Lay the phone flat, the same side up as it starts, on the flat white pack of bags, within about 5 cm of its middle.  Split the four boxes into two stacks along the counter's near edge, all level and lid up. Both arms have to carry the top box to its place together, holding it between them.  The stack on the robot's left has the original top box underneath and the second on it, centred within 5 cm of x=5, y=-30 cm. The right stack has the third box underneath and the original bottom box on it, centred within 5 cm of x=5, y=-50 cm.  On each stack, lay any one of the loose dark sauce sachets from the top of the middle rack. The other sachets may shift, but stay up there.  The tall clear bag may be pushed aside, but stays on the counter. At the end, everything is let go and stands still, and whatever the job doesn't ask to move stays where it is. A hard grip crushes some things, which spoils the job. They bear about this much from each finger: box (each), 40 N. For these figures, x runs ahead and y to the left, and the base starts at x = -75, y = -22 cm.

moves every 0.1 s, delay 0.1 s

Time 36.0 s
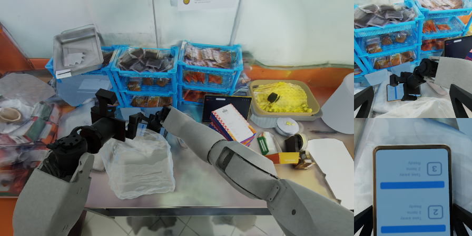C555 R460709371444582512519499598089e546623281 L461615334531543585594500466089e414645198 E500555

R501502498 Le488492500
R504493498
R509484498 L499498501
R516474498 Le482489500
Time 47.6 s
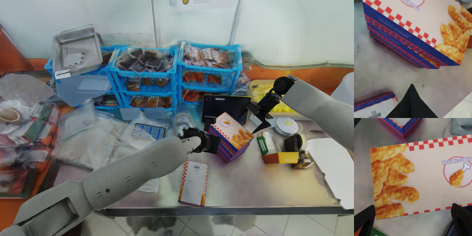C555 R578669356451582470448501586090e636602270 L541671334551579533583463459000e420634259 E500555

R503507530501492501500 L523507518501500501500
R497519514500495500500e477496520 L517519508500499503500e518498512
R494530503e482500513 L512529503500497505500e516500507
R494527498 L506527502501497505500
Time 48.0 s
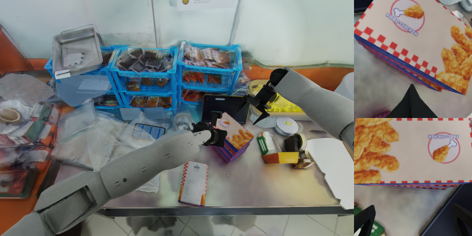C555 R581674366454582466440499580090e625601281 L548676341548580536585466460000e429634265 E500555

R495520500 L503520505502497504500
R496511499 L502510502
R496504499 L502503499
R497499501
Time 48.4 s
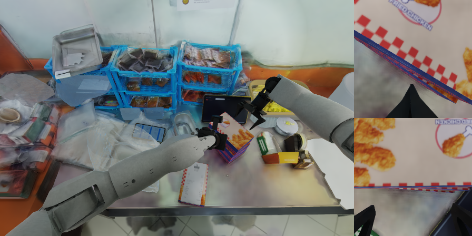C555 R580682365454582466440500580090e622603282 L548683343543582539588471462000e432635266 E500555

R498499501
R497498501 L501499499
R498499500
L501498500
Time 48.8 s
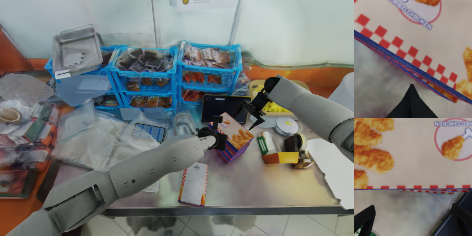C555 R579682365454582466440500580090e621604282 L548683342543582539588471462000e432635266 E500555

hold
hold
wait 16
R490498493 L508499506
R481498486 L515499512499501500500
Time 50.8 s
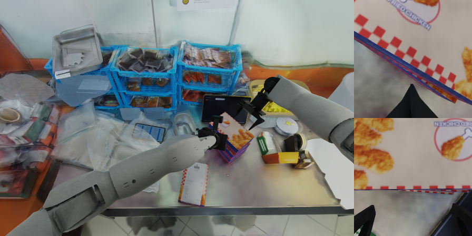C555 R579682365454582466440500580090e622604282 L549683343543582539588471462000e433635266 E500555

R478498485500499502500 L518494512500501499500
R483501487499499502500 L517487510501501497500
R483498488498499503500 L516480510502499495500
R477493488497498504500e503494501 L517473510503499494500
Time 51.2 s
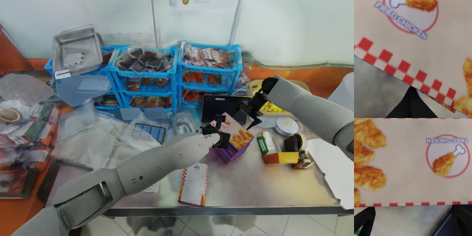C555 R575680364454583468441498581090e624603280 L552685344542583537588472462000e437635268 E500555

R476486486497497504500e507490501 L513466507503500494500
R476478485497498504500 L510459505503500494500
R470479476498502505500 L503459498503500494500
R466486466498506505500 L497465492503500493500
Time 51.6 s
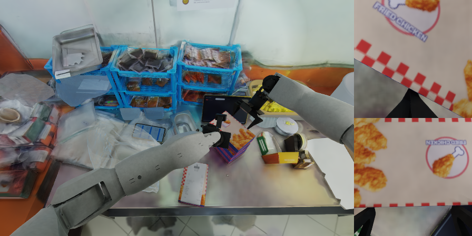C555 R574675362454583468442499581090e629600279 L551681343541584537589473463000e435635267 E500555

R459495450497511505500 L489474479502501492500
R454500438496514505500 L484480469501501492500e463495484
R450501432496516505500 L481482464501501492500e460494480
R450498432496516506500 L483481463500502492500
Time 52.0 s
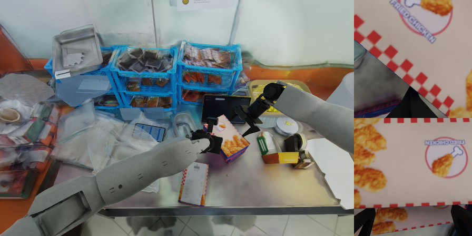C555 R565672349448583480460498592090e641599268 L539679335540583538589474463000e423634261 E500555

R450496433496516506500 L485480463500503492500
R450494434497516506500 L488480461500503491500
R450493435497515505500 L489481460499503491500
R450492435497515505500 L491482457498504490500
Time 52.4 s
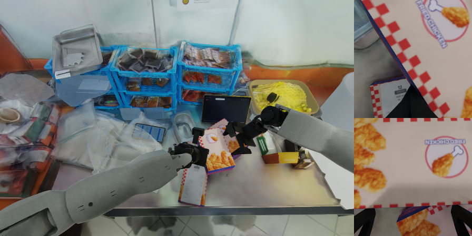C555 R552673330444583495487497599090e650600253 L524678323539584539590475464000e407631252 E500555

R450492437498515506500 L493483457498504490500
R450492439498514506500e501519468 L494484457498504490500e472489471
R455498447498511506500e496522472 L501489461498505490500e479492475
R458504453498510506500e492524476 L506496465498505490500
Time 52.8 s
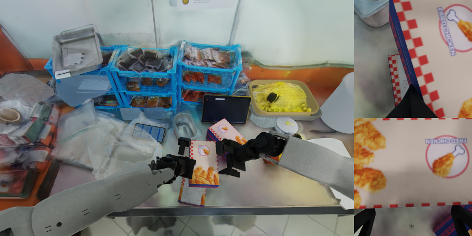C555 R541674312444582509511496599090e653604242 L511677313539583540590475465000e394626242 E500555

R463515464499506506500 L513510471497505491500
R469521473498501506500 L519516477497505491500
R474524482498498507500 L524520484498504490500
R474523489499497507500 L526521488499503490500
